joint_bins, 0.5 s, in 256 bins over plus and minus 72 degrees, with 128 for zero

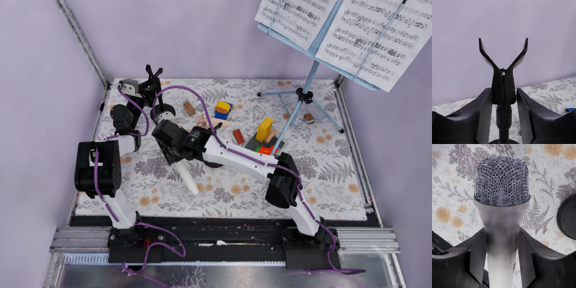R joints 64 125 122 -50 15 25, 254 173 185, 48 43 -76, 59 -80 -8, 35. L joints 3 103 50 69 21 -8, 508 270 262, 91 -31 27, -33 -94 3, 28. Camera -172 11 989, 50 1 -87, 1 -100 -1

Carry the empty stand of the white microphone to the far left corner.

127 153 138 131 132 151 0 128 144 136 137 126 128 0
